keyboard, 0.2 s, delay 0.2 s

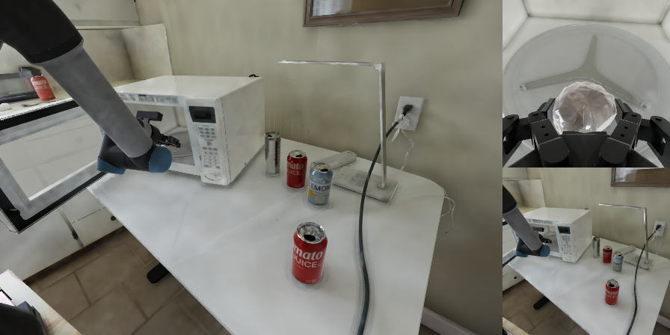R -350 366 853, 24 63 74, 95 0 -31, 67. Camera 455, -2 50 87, 100 5 0

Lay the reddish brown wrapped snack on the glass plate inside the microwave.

> d1 f3 w4 x34
